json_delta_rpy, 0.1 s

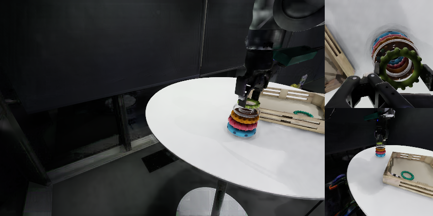R 548 81 121, 0 0 -100, 0 100 0, 65. Camera 284 561 360, 77 -43 -47, -51 -86 -4

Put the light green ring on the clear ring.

{"arm": {"position": {"x": -0.2, "y": 0.3, "z": -0.9}, "grip": 0.28}}
